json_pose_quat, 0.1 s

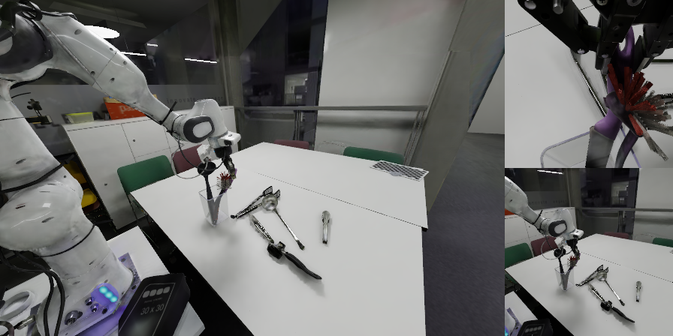R 535 -36 242, 21 -4 -98, -41 -91 -5, 27. Camera 107 -589 586, 65 64 -41, 68 -73 -6
{"arm": {"position": [0.535, -0.036, 0.242], "rotation": [0.004, -0.972, 0.209, -0.109], "gripper": 0.027}}

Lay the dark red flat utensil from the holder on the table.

{"arm": {"position": [0.537, -0.035, 0.241], "rotation": [0.005, -0.972, 0.208, -0.105], "gripper": 0.000}}
